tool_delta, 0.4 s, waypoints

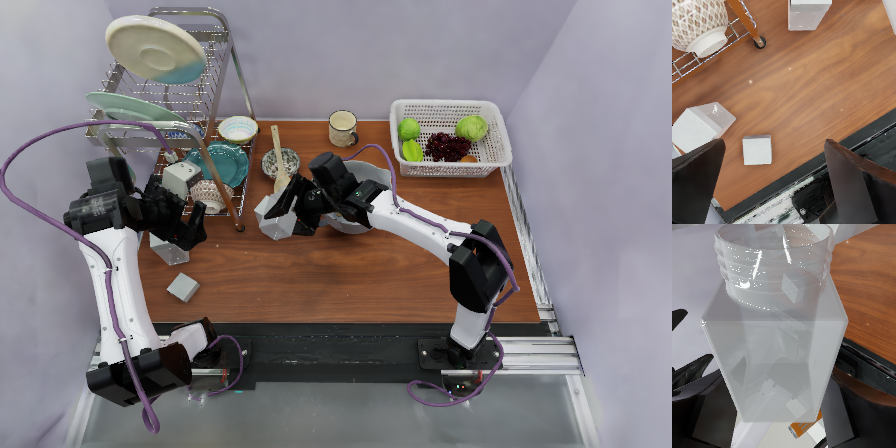R -125 750 421, -79 59 18, 56 81 -20, 57. L -309 696 380, 33 78 54, 85 1 -53, 80. Camera 965, 1 88 48, 100 -1 0

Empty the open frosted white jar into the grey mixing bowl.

R486496552507533455459 L551526488502495494501
